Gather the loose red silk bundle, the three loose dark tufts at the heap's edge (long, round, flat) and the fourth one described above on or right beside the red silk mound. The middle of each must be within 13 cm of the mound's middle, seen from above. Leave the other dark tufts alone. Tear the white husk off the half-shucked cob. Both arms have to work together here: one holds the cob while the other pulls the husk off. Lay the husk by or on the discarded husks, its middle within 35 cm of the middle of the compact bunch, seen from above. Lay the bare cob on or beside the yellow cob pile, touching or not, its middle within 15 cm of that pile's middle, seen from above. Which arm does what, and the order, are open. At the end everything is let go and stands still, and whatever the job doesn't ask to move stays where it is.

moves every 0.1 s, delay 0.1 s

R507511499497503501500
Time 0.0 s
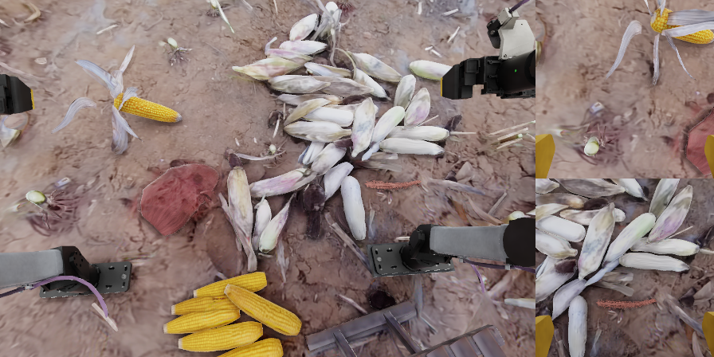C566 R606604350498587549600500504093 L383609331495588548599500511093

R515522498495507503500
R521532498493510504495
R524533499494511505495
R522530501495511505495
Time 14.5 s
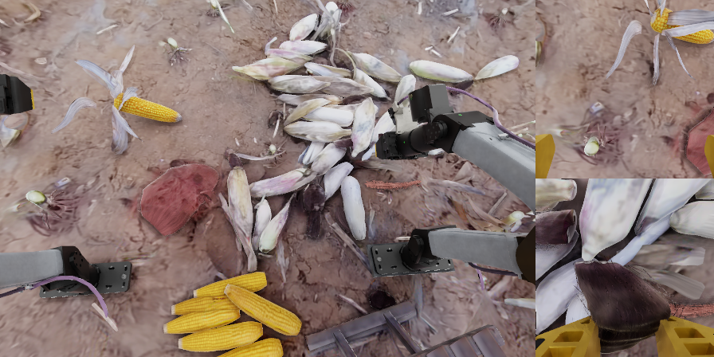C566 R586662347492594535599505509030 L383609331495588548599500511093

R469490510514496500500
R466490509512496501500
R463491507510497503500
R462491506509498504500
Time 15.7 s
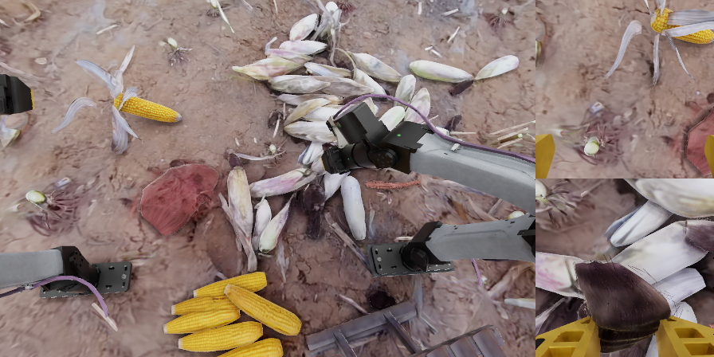C566 R549661338481590538593505535030 L383609331495588548599500511093

R452488505508498509500
R451488505508498509500
R450489504508498509500
R449489504508498509500
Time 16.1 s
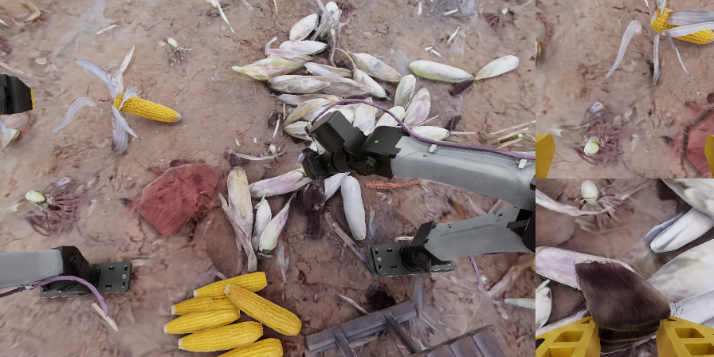C566 R536661334476590537591507542030 L383609331495588548599500511093

R450489503508498509500
R449488503508498510500
R449488503507497510500
R449488502507497510500
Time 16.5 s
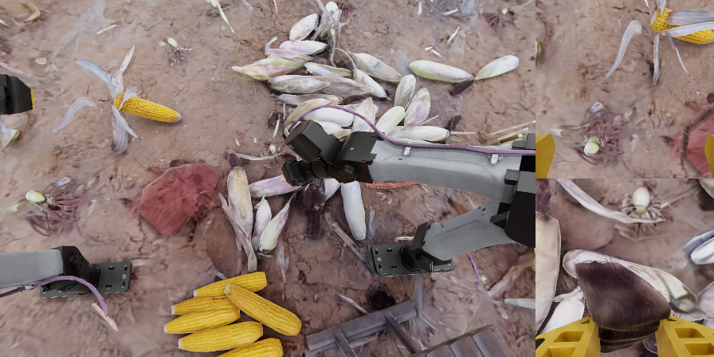C566 R522661330471588536587509548030 L383609331495588548599500511093

R448489502507497510500
R447490500507497510500
R447490500506497510500
R447490500506497510500
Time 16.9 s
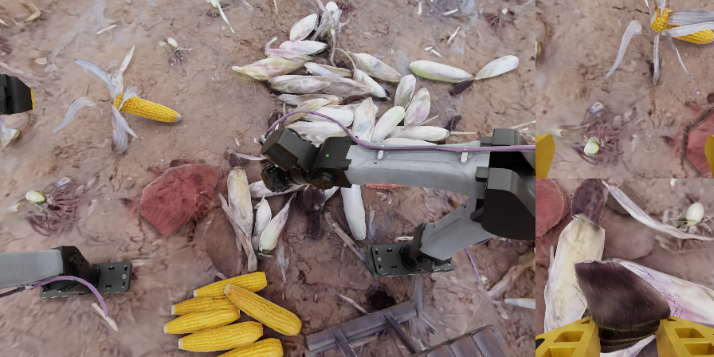C566 R509661326465587535583511554030 L383609331495588548599500511093

R447489500506496510500
R448489499506496510500
R447490498505496510500
R446490498505496510500
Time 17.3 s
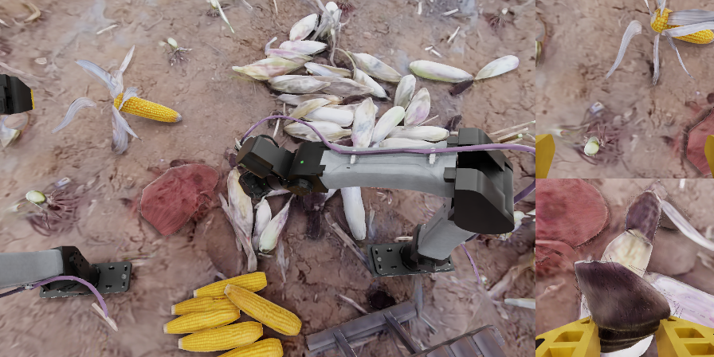C566 R495661323460585533579513560030 L383609331495588548599500511093

R447491498505496510500
R447492496505496510500
R446492495504495510500
R446492495504495510500
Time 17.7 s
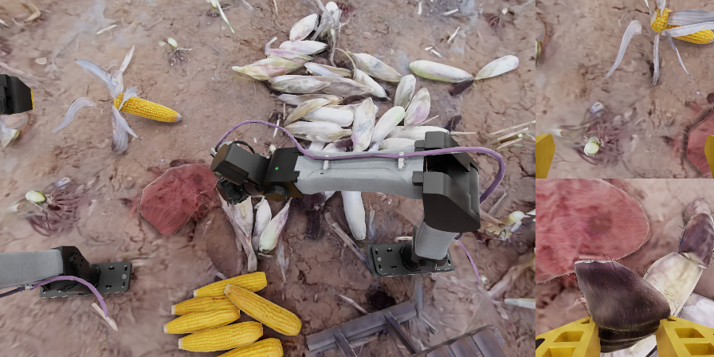C566 R481661319455584532574515565030 L383609331495588548599500511093

R446492495504494510500
R447493494504494509500
R449494493503493508500
R449496491503492507500
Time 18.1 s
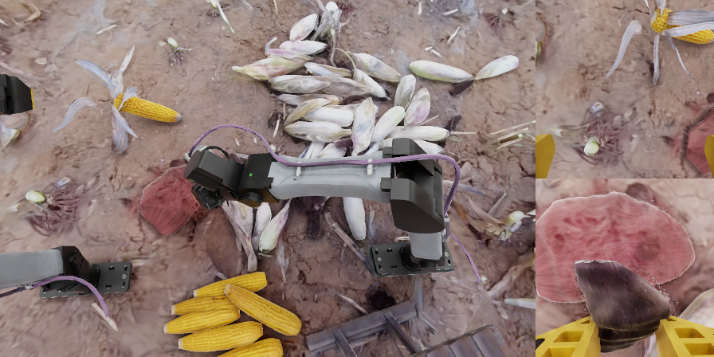C566 R467660316449580530570519569030 L383609331495588548599500511093

R451499490503492506500
R453502490502492505500
R459511493502493503500
R466516497502494502500
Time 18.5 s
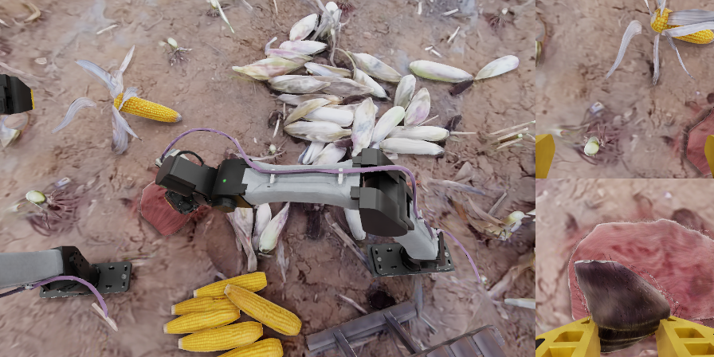C566 R452660312443577528565521573030 L383609331495588548599500511093

R473519501502495502500
R477517502502495502500
R479512502502496503500
R483505502502496503500
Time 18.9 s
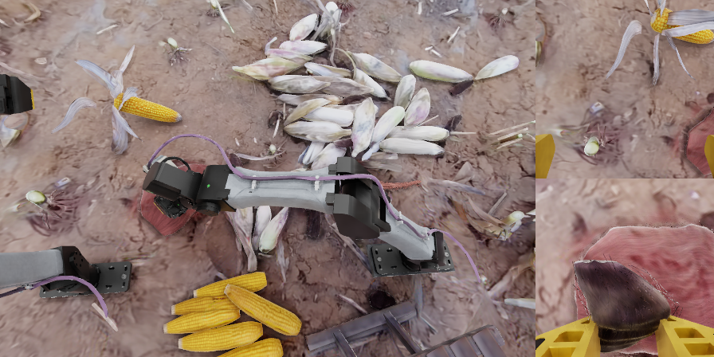C566 R445666311443578526563521575030 L383609331495588548599500511093

R485504502502497504500
R486505503502497503500
R486507504502497503500
R486508504502497503500
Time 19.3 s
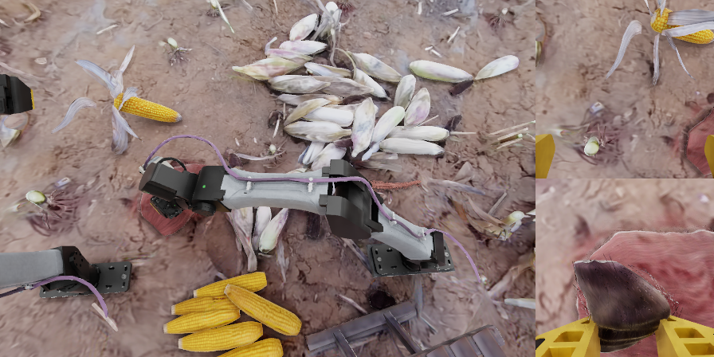C566 R442667312442577526562521576030 L383609331495588548599500511093

R488509505502498503500
R487508505502498503500
R488506505502498503500
R490503505502498503500
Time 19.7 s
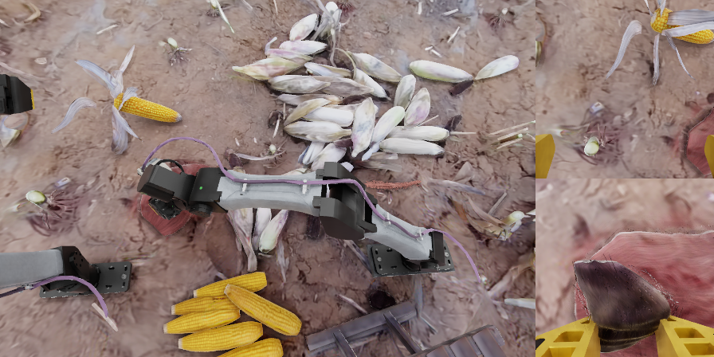C566 R441669312442577526561521576030 L383609331495588548599500511093

R492502505502498503500
R492501504501498503518
R492501505502498503518
R492501505502498503511
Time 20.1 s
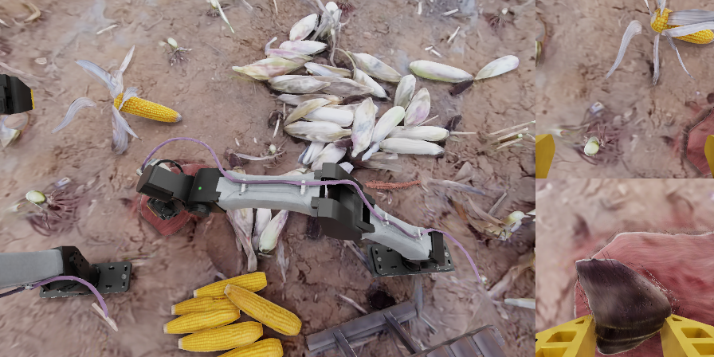C566 R440670312442577525561521576036 L383609331495588548599500511093

R493502504501499503500
R493500503501499503500
R493496502501500504500
R494493502501500504500
